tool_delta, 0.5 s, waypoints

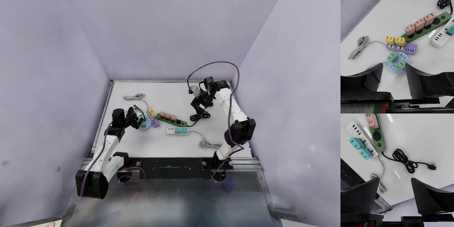R 207 742 492, -34 92 19, 51 1 86, 86. L -207 789 443, 52 47 71, 69 24 -68, 64. Camera 944, 0 86 52, 100 0 0

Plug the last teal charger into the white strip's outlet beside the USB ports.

done
